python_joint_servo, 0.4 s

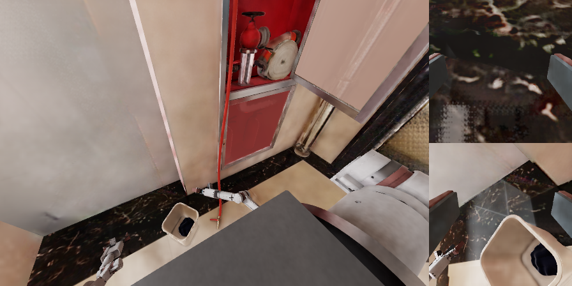R joints 95 -81 -104 -79 42 30 16, 568 -150 396, 73 43 -54, -8 -72 -69, 76. L joints -109 -98 63 -16 24 -14 5, 644 405 131, 74 2 -67, 0 -100 -2, 78. Torso joints 257. Base. Head -29 41. Camera 102 -27 1220, 66 -35 -66, -47 -88 0
right.servo_j([1.657, -1.408, -1.821, -1.386, 0.740, 0.523, 0.281])
right.gripper.move(0.076)
left.servo_j([-1.903, -1.705, 1.096, -0.281, 0.411, -0.250, 0.094])
left.gripper.move(0.078)
torso.move(0.257)
base.move(0.000, 0.000, 0.000)
head.move(-0.498, 0.719)

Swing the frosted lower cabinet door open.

right.servo_j([1.585, -1.241, -1.608, -1.527, 1.132, 0.367, 0.432])
right.gripper.move(0.078)
head.move(-0.497, 0.721)
